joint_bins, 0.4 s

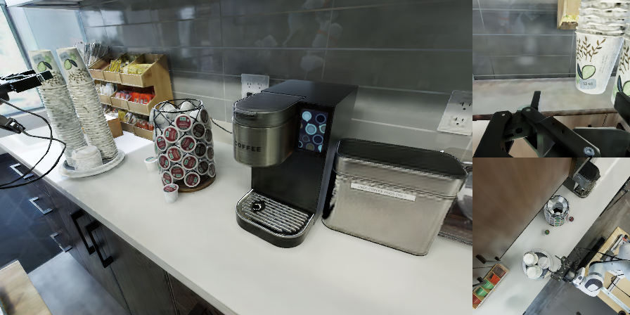R joints 50 -26 11 -153 -121 113 139, 404 353 372, 97 13 18, -13 99 -1, 88. Camera 171 -542 462, 70 54 -47, 60 -80 -3

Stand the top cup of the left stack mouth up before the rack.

139 131 127 128 99 128 155 255
